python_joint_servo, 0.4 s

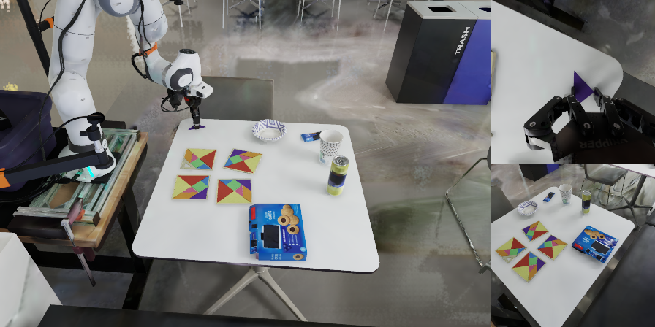R joints 33 21 11 -144 -14 164 35, 318 331 11, 0 0 -100, -36 93 0, 41. Camera 650 -979 920, -6 76 -65, 100 8 0
arm.servo_j([0.574, 0.361, 0.184, -2.507, -0.245, 2.859, 0.610])
arm.gripper.move(0.041)

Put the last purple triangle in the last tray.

arm.servo_j([0.534, 0.287, 0.235, -2.520, -0.202, 2.796, 0.569])
arm.gripper.move(0.038)
